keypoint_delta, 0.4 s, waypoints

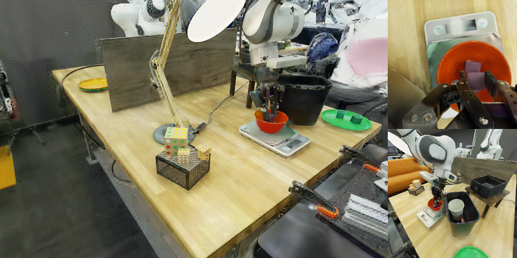R 263 340 702, 18 93 -33, -88 0 -48, 33. Camera 423, 1 49 87, 100 -1 0

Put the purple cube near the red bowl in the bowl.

R498478499537499520467500480
